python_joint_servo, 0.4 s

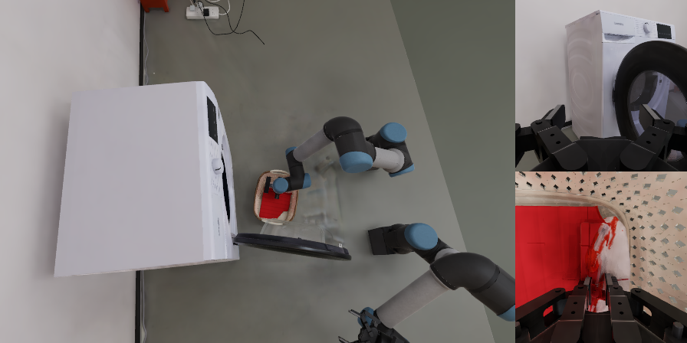R joints -176 -41 106 -151 -99 21, 562 -117 45, -6 -17 -98, -29 -94 18, 14. L joints -138 -71 111 -212 -166 8, 453 515 616, 83 -56 -3, -56 -83 0, 85. Camera 728 265 1712, -3 -29 -96, -99 11 0
right.servo_j([-3.071, -0.713, 1.846, -2.634, -1.734, 0.374])
right.gripper.move(0.014)
left.servo_j([-2.411, -1.242, 1.933, -3.691, -2.890, 0.136])
left.gripper.move(0.085)

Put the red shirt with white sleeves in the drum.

right.servo_j([-3.071, -0.776, 1.856, -2.581, -1.734, 0.374])
right.gripper.move(0.000)
